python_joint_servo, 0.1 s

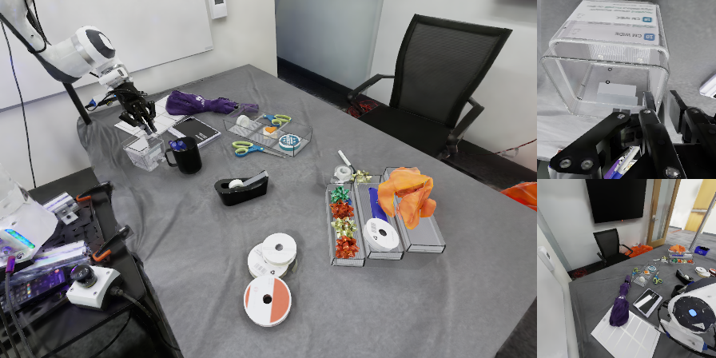R joints 50 22 -8 -131 -37 129 133, 398 216 106, 14 -56 -82, 91 40 -12, 20. Camera 268 -724 632, 39 62 -68, 82 -57 -6
arm.servo_j([0.864, 0.383, -0.141, -2.293, -0.639, 2.256, 2.327])
arm.gripper.move(0.020)

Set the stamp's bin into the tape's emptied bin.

arm.servo_j([0.873, 0.300, -0.125, -2.297, -0.597, 2.194, 2.285])
arm.gripper.move(0.024)
